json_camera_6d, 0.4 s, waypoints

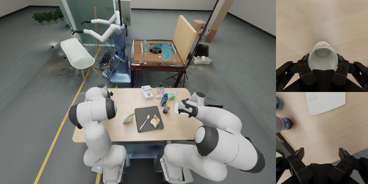R 453 225 1020, -3 63 77, 91 33 -24, 85. L -324 155 1151, -2 63 77, 97 20 -14, 62. Camera 1106, 3 -63 -78
{"right": {"position": [0.453, 0.225, 1.020], "rotation": [0.410, -0.697, 0.588, 0.911, 0.333, -0.242], "gripper": 0.085}, "left": {"position": [-0.324, 0.155, 1.151], "rotation": [0.240, -0.748, 0.619, 0.970, 0.199, -0.136], "gripper": 0.062}}

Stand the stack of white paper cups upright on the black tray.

{"right": {"position": [0.453, 0.225, 1.020], "rotation": [0.411, -0.698, 0.586, 0.911, 0.334, -0.242], "gripper": 0.085}, "left": {"position": [-0.324, 0.119, 1.107], "rotation": [0.246, -0.743, 0.623, 0.969, 0.209, -0.134], "gripper": 0.062}}
